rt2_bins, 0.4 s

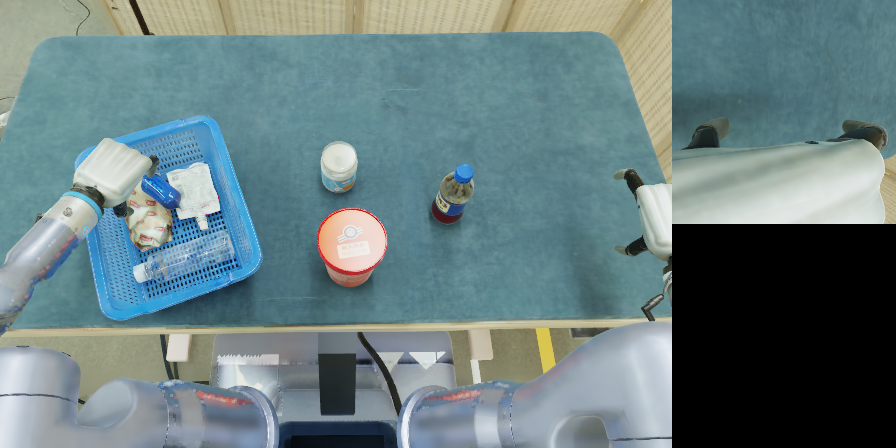R 325 -456 174, 45 12 -88, 89 6 46, 104, tips -5 74 138, -12 162 141, -21 84 90, -36 87 74, -51 84 64. L 390 343 124, 11 -8 -99, 91 -39 13, 62, tips 12 86 128, 30 138 148, 29 83 90, 42 89 75, 56 85 62. Camera -17 8 841, 43 -1 -90, 0 -100 1

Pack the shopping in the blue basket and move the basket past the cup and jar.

0 128 128 128 128 128 128 0 128 128 128 128 128 128 128 128 128 128 128 128 128 128 128 97 132 124 151 118 179 107 128 128 128 128 128 128 128 128 128 128 128 128 128 128 128
